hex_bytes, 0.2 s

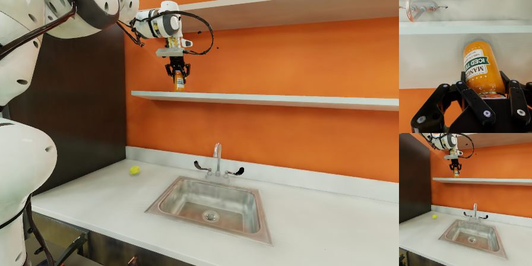R -122 -152 886, 11 89 44, -96 -1 26, 58. Camera 423, 1 15 99, 100 -5 0

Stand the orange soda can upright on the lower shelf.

8028048057FA7FD7FACD9
